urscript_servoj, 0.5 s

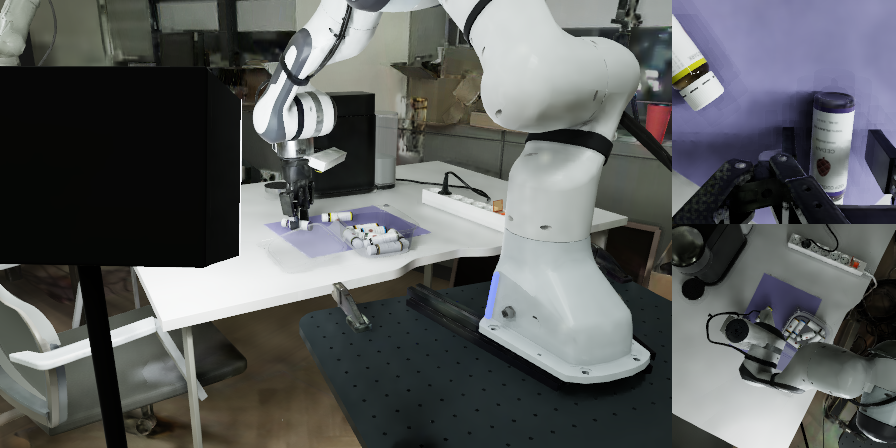R joints 19 48 -6 -94 6 140 -36, 652 158 19, -2 -3 -100, -73 69 -1, 48. Camera -562 512 444, 89 -33 -32, -35 -94 0
servoj([0.3371, 0.8362, -0.1010, -1.6393, 0.0975, 2.4390, -0.6340])
rq_move(115)

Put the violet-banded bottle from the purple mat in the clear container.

servoj([0.3150, 0.8323, -0.0782, -1.6527, 0.1116, 2.4734, -0.6467])
rq_move(255)
